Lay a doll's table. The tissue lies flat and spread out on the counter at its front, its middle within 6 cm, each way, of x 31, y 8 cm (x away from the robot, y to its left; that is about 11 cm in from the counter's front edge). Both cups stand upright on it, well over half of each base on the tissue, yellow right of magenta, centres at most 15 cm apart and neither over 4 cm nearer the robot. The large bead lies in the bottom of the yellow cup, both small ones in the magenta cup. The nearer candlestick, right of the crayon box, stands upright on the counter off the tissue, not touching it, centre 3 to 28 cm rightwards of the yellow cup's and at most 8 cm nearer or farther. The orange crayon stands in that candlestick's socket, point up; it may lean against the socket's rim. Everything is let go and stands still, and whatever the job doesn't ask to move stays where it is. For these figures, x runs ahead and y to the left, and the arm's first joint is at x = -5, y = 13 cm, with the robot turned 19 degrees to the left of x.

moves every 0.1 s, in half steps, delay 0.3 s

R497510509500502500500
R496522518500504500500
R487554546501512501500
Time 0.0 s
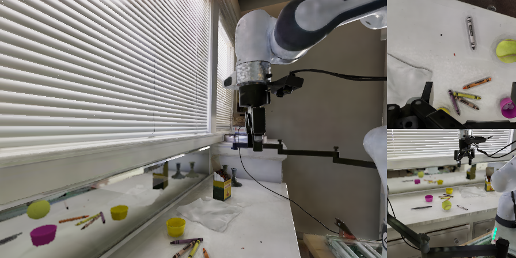C501 R539518372504600500485501401087e653433350

R481582573500518503500
R473614604500524503500
R469636623501528501500
R467648634503530503500
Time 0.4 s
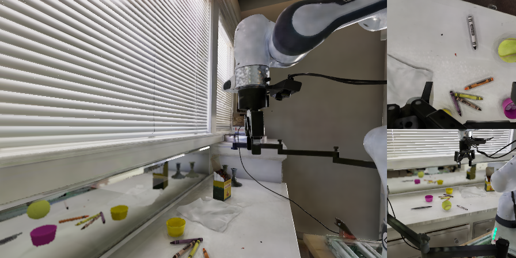C501 R538522374504600500482500402087e651433351

R466652635504530501500
R464654637503530500500
R463652635503530500500
R463646627503528500500
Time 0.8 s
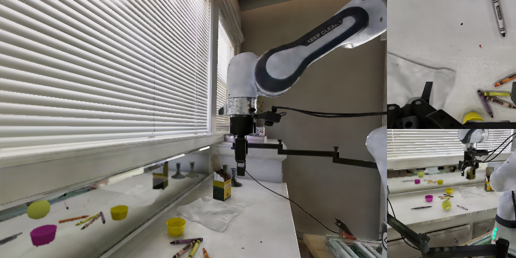C501 R534541390501600499469499405087e638430354

R459640619503526500500
R464628582500518500500
R472618550500512500500
R479594525
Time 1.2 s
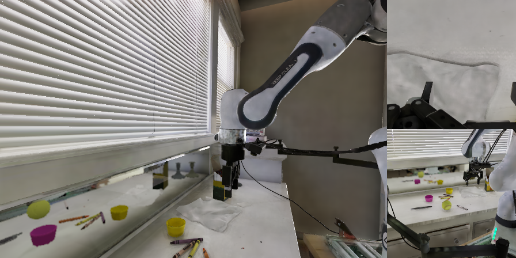C501 R531563408500600500455500411087e618430362

R485574513
R486548509
R483532506
R485518505
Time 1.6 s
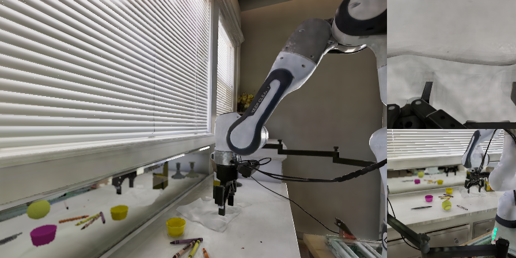C501 R529580415502600500449501414087e601435368

R485512505
R487508505
R487506505
R489508503
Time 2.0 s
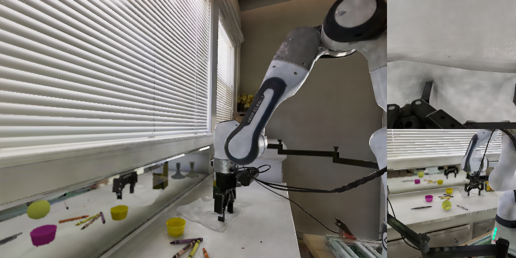C501 R529586415502600500449501414087e596437370

R489506503
R489506503
R489506503
R489506503
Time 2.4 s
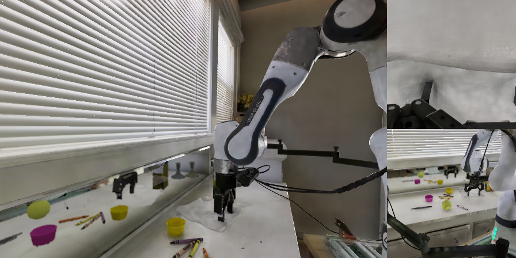C501 R529586415502600500449501414087e596437370

R492506503
R494506503
R497506503
R500506503
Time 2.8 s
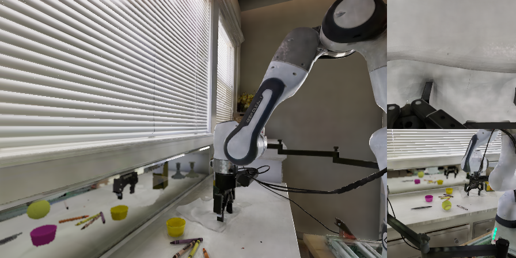C501 R528586416501600500449501414087e595437370

R500506503
R501506501
R501506501
R501506501
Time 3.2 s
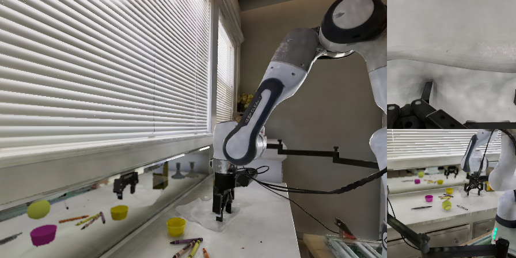C501 R527586416500600500449500414088e595438371

R501506501
R501506501
R501506501
R501506501
R511504494
R519502485
R546502469
R569504453
R596502436
R617504420
R629504413497500494500
R635504410497500494500
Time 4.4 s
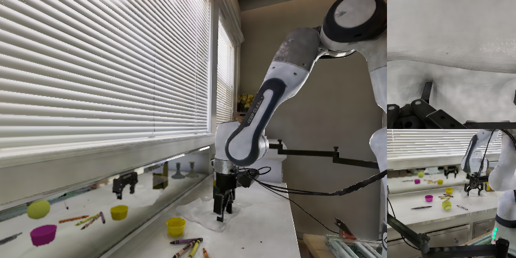C501 R529586415498600501449500414088e597437370

R635504410498500493500
R635504410498502493500
R629504416498502493500
R624504422497502494500
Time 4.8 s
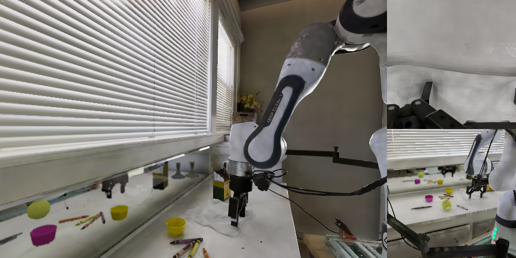C501 R540586407497600501450499413088e605433367

R606504435
R588504445
R567502459
R551504469
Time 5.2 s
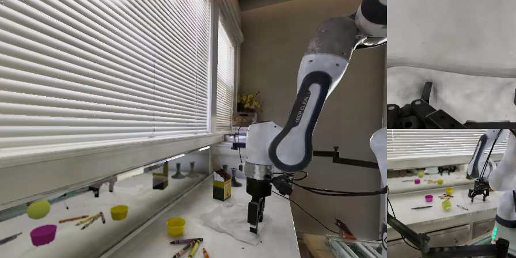C501 R552586398498600501450500413088e614431364

R542504476
R536504479
R535504481
R535502481
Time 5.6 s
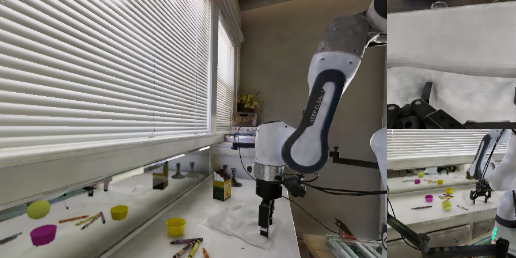C501 R557586395498600500450499413088e619430362

R532502484
R528502485
R525502488
R520502491
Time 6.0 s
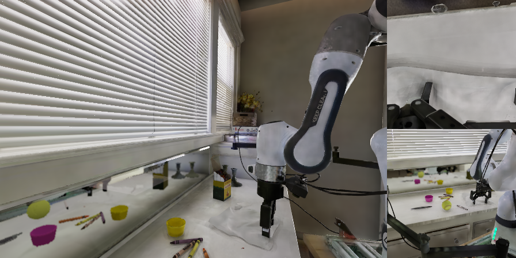C501 R558586394499600500450500413088e620430361

R517502494
R513502495
R511502497
R511502497
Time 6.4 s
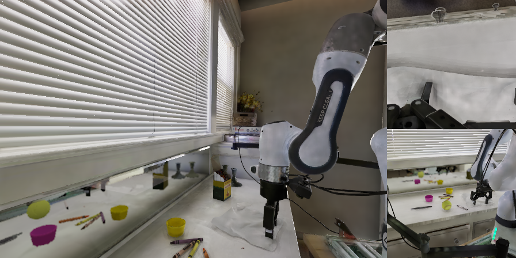C501 R560586393499600500450500414088e622430361

R510502498
R510502498
R510502498
R510502498
R510502498
R510502498
R510502498
R510502498
R510490498
R507480498
R504448501498502496500
R499416504497504497500
R460400504490512493500
R425390501481520491500
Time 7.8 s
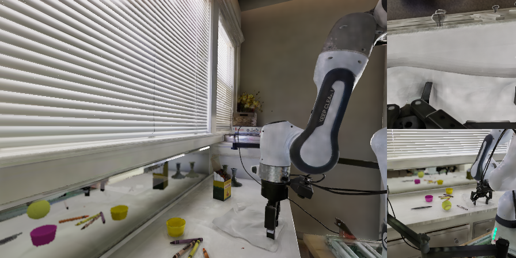C501 R562586392500600500449500414088e624430360

R389408472469540490500
R365430442457556490500
R356456416450568489494
R357476406447574489494
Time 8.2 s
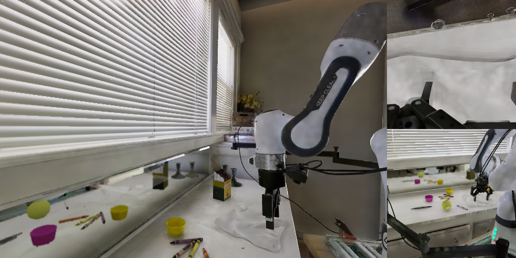C501 R560576392506600494443498418088e631429357

R357488404446576490494
R356490405446578490500
R354486406446578493500
R352482407446580493500
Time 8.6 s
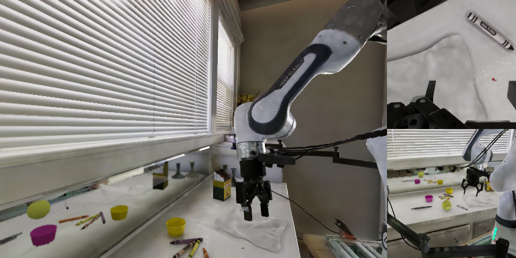C501 R543569380503595469418484444082e624430360

R350480405445578494500
R347478402445578494500
R346480401445576494500
R344482403443576493500
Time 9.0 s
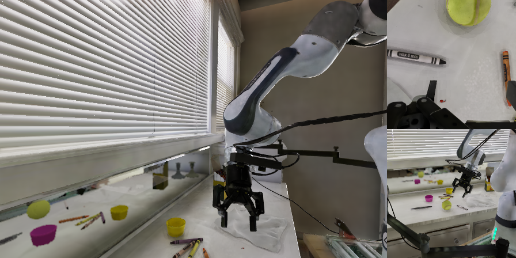C501 R527569366488584447403479488080e611431362

R355482409447570494500
R363484418452564496500
R379484433459552497500
R392484442466544498500
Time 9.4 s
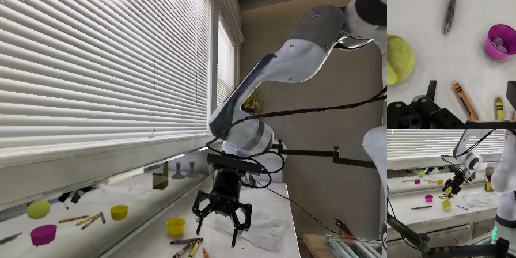C501 R509569353466569436407485533080e601434361

R413484459475532501500
R428482468482524502500
R444482478489514503500
R454480484493508504500
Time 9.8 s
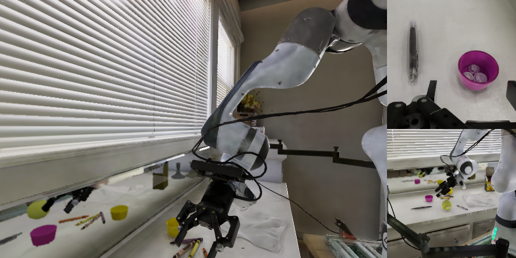C501 R496569343451558435419497558080e594436360

R460480487496506504500
R463480487496504504500
R463480487496504504500
R464480485496504504500
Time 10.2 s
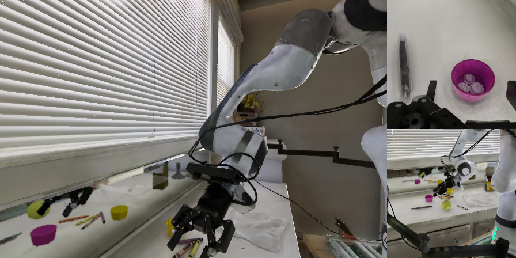C501 R493569342447555435423501564080e592438360

R469484487
R480492489
R490498496
hold
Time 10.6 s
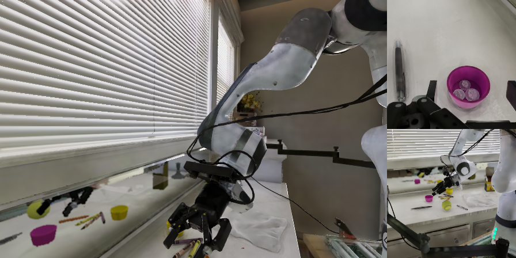C501 R490567341446554436424501565080e592438360

R502502504
R503500503
R503500503
R503498503
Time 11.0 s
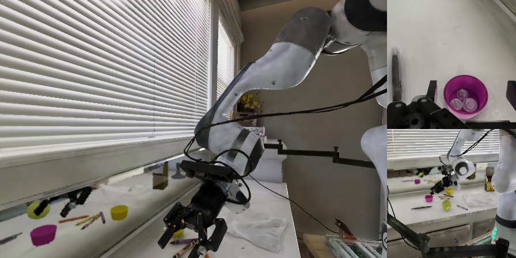C501 R488567340445553435424501565080e591438359

R503498503
R503498503
R503498503
R503498503
R503498503
R499510499
R496520493
R491538483
R487554476
R484556474
R481554474
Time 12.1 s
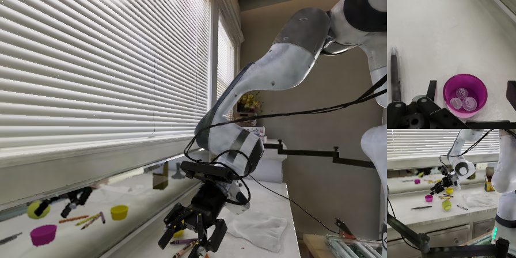C501 R488568340445553436425501566080e590439359

R480542478
R481532482
R484522485
R488516486
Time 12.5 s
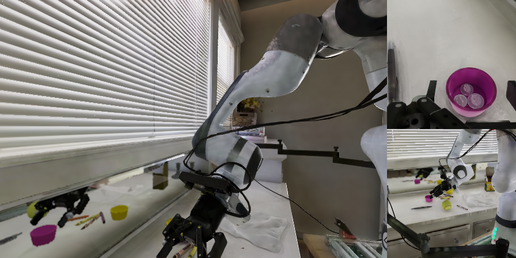C501 R487574337445553436425502566080e585441359

R490512488
R491508489
R493506490
R493506490
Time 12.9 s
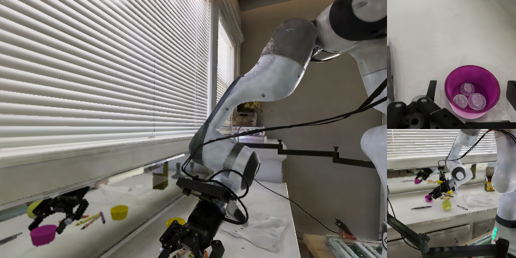C501 R486577337445553436425502566080e582443359

R494506489503496503460
R495506490503496503460
R496504493501498501460
R497502497501500501460
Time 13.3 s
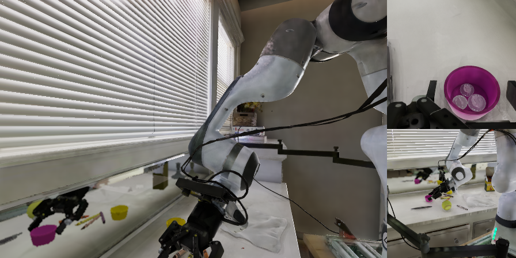C501 R485577336445553436425501566078e582443359

R499488499500500500460
R500474497501500499460
R506450514506496497460
R513428527508494497490
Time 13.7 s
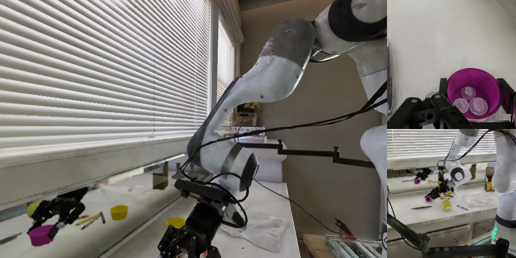C501 R485577335445553435424500565059e581444359

R535426571518486492490
R551430612527482489490
R571446652535476483490
R584460670539474482490
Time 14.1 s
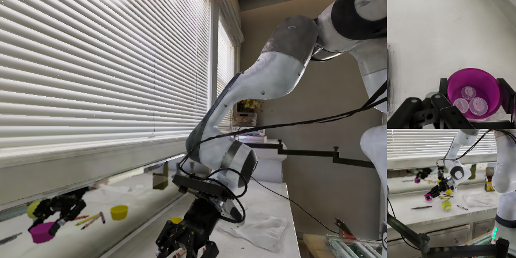C501 R484574336447555436422498563058e583442359

R590470673540472480490
R590478667540470480490
R581484659540470480490
R571488652538468481490
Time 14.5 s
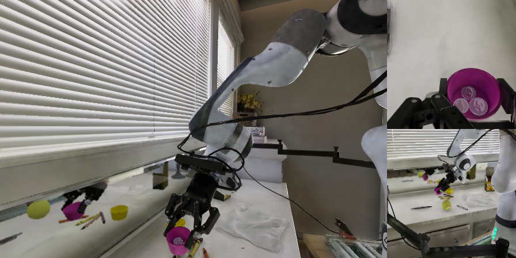C501 R490568358458569441414492551058e591438362

R562496652538468481490
R557506658536466479490
R553516668539466476490
R550526677540464475490
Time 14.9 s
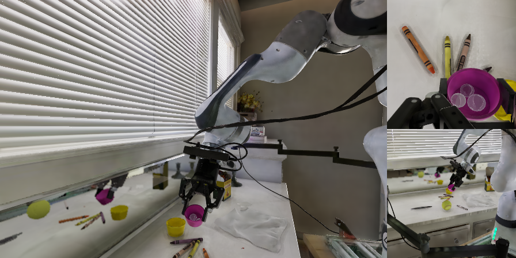C501 R500567383472584454407488534058e596436365

R547534674540464475490
R546536667542464476490
R541532646545470479490
R535528626548474482490
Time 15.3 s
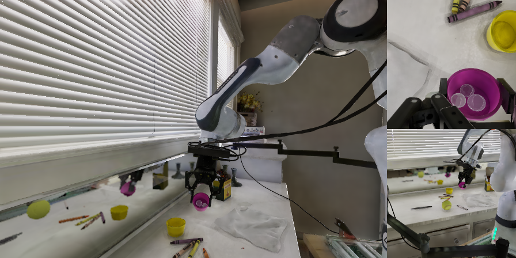C501 R506569408486595471402490515058e594438369

R525522587555482489490
R517518555561490491490
R515516525566498497490
R517514505568500498490
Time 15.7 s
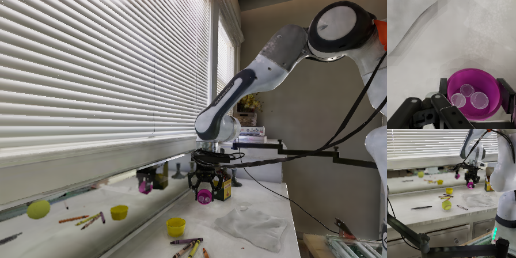C501 R510574429497600492400497499058e588441371

R520512499565502501490
R521510501561502503490
R521506506560502504490
R520502514560502504490
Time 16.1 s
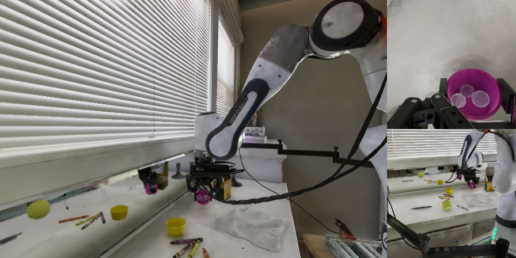C501 R509576435499596526400500494058e585442364

R517502516557502504490
R513500518555502503490
R512500522550502503490
R512498525545502502490
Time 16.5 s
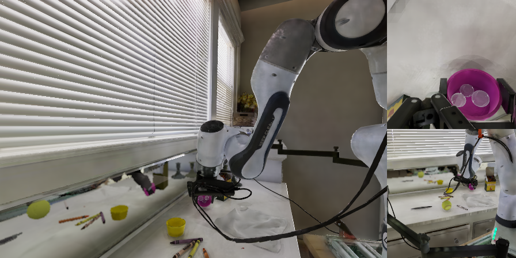C501 R510577434497584553400500494058e580445351

R513496527535502500490
R515494528525500499490
R515492525516500498490
R515490525508500500490
